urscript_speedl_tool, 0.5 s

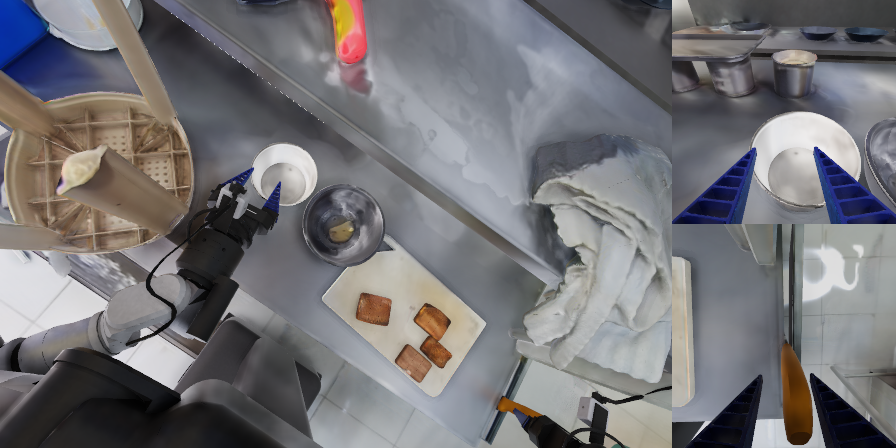R 537 674 -288, 12 98 18, 83 0 -56, 50. L -27 639 200, 43 26 87, 90 0 -44, 58. Camera 760, 18 97 17, 98 -18 0

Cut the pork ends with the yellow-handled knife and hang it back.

speedl(in_tool([0.000, -0.002, 0.018, 0.00, -0.03, 0.00]), a=5) # right
rq_move(232) # right
speedl(in_tool([0.000, 0.000, 0.000, 0.00, 0.00, 0.00]), a=5) # left
rq_move(110) # left
